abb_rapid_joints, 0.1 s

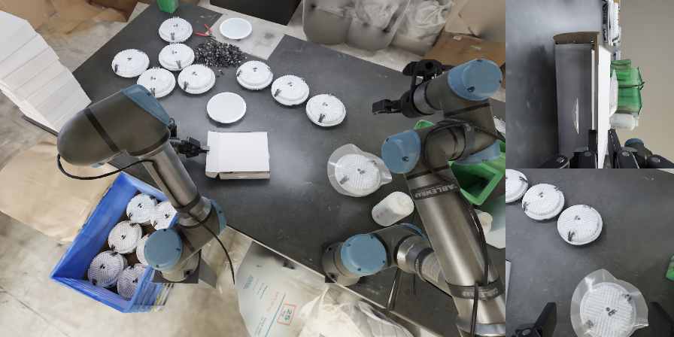R joints -73 -54 -111 -77 82 16, 378 -368 421, 49 -1 -87, -1 -100 1, 88. L joints -50 -117 -118 -105 41 74, 441 237 73, 4 -98 -21, 2 -21 98, 14. Camera -149 45 1041, 46 -1 -89, 2 -100 2
T_ROB_R: MoveAbsJ [-72.8,-54.4,-111.4,-77.3,82.2,15.5], vmax, fine, tool0;
T_ROB_R: g_MoveTo 87.6;
T_ROB_L: MoveAbsJ [-49.9,-117.2,-117.6,-104.9,40.9,73.6], vmax, fine, tool0;
T_ROB_L: g_MoveTo 14.1;

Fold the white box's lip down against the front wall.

T_ROB_L: MoveAbsJ [-48.7,-114.0,-117.3,-103.0,43.4,69.9], vmax, fine, tool0;
T_ROB_L: g_MoveTo 14.3;
